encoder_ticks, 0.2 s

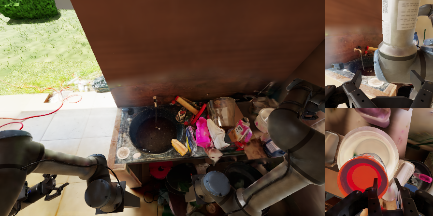R joints -143 -119 -67 -79 94 16, 337 -943 247, 11 -2 -99, -93 -34 -10, 30. L joints 23 -106 -117 -137 83 179, 100 492 208, 50 -87 0, -87 -50 1, 87. Camera -88 -27 972, 62 -3 -78, -7 -100 -2
416,696,1287,1146,3122,2229,30,2307,841,712,493,2990,4083,87

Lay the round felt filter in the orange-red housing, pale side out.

414,702,1306,1123,3123,2227,30,2307,841,712,493,2990,4083,88
